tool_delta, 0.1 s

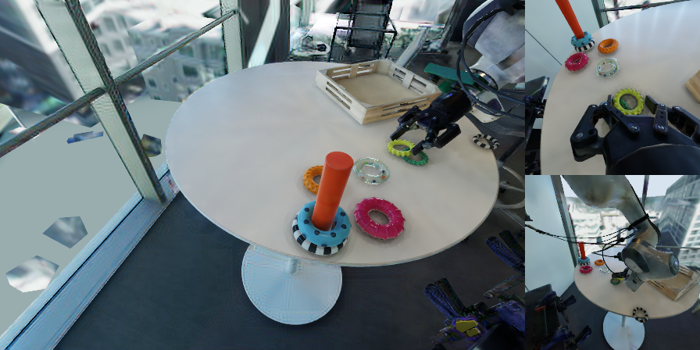R 363 417 518, -72 62 -30, -22 19 95, 77. Camera 438, 0 71 70, 100 0 0

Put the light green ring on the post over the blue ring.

R499501504496500498501
